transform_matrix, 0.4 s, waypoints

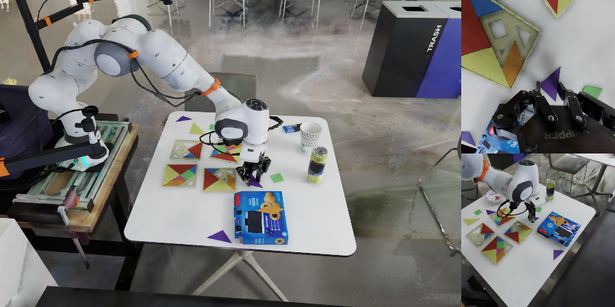R 661 -79 12, 0 0 -100, 85 53 0, 41. Camera 650 -979 920, -6 76 -65, 100 8 0
matrix: -0.535 0.845 0.005 0.661 0.845 0.535 -0.004 -0.079 -0.006 0.002 -1.000 0.012; gripper: 0.041

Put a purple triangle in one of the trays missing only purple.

matrix: -0.534 0.845 -0.005 0.659 0.845 0.534 -0.004 -0.078 -0.001 -0.006 -1.000 0.018; gripper: 0.039
